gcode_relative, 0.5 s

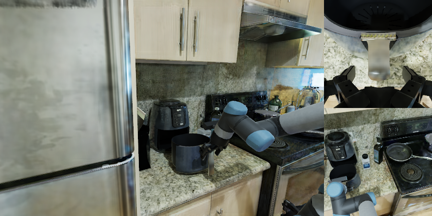R 398 173 124, 41 3 -91, 7 -100 0, 85. Camera -156 649 516, 90 -37 -22, -38 -93 0

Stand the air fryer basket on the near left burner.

G91 G1 X-2.8 Y0.2 Z40.4 A-0.4 B6.8 C-0.5 S85.0
